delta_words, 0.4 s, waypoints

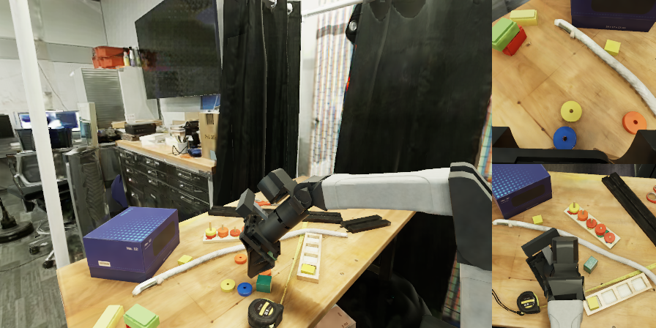R 5 389 499, -71 70 8, 12 0 99, 46. Camera 447, -1 25 97, 100 4 0

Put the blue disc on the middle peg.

R right 2 near 10 tipnear 1 ccw 2 open 1
